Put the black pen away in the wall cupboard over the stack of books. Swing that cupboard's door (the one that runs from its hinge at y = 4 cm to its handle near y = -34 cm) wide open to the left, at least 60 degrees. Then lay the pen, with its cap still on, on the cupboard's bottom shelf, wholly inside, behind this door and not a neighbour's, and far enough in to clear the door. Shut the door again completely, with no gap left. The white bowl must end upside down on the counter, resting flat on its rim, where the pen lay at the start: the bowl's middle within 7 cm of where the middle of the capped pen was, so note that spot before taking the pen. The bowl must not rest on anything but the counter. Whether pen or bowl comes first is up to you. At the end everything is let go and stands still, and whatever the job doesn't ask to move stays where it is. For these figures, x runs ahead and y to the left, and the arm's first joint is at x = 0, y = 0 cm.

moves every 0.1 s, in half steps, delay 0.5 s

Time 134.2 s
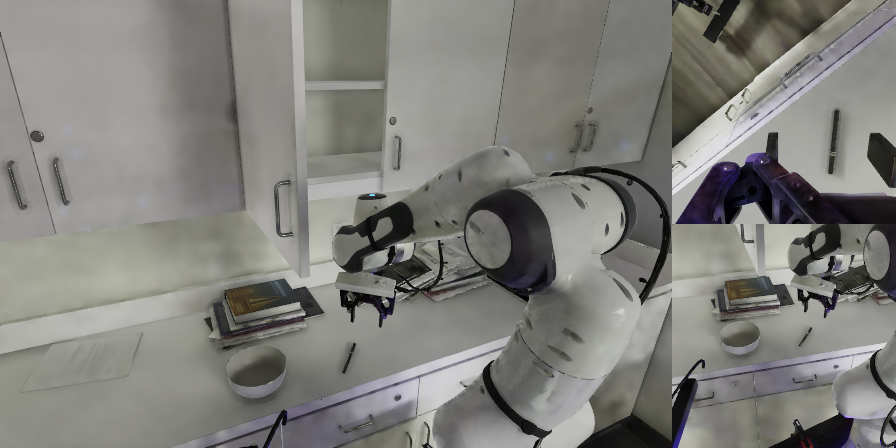C521 R521654467499600502404499528070e565542365

R483572580
R485560564
R485564566498500498506
R482568570498502498506
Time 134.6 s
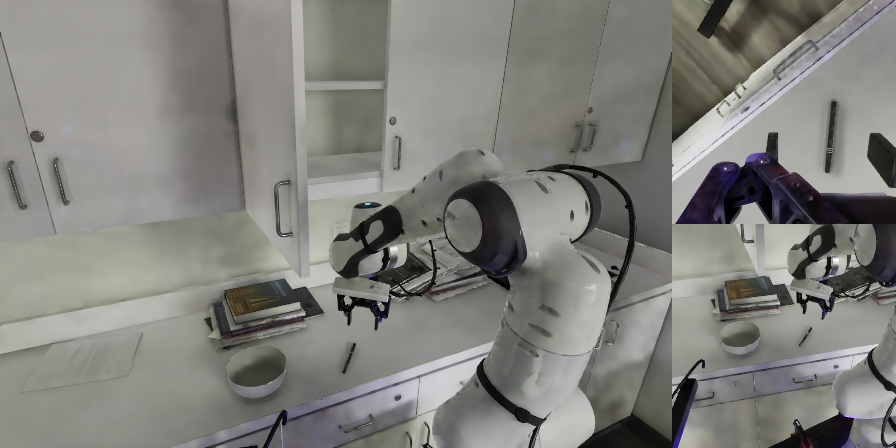C521 R519662475499600501404499528070e562543376

R481576578
R483562564
R483570566
R483574568
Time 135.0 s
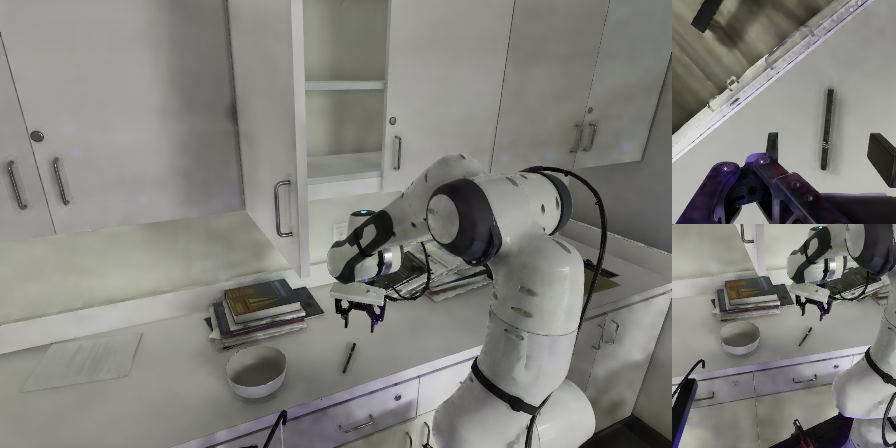C521 R517671484499600501404499528074e559547388

R482578570
R484568558498502498500
R487570544
R491566533
